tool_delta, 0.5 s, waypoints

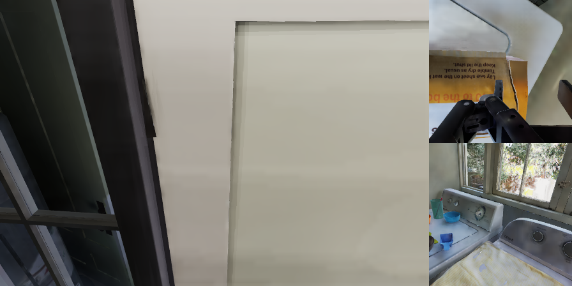R 813 840 1880, -32 95 4, -39 -17 91, 61. Camera 1011, 0 48 88, 100 0 0

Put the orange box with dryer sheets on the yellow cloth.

R498500545500498498499
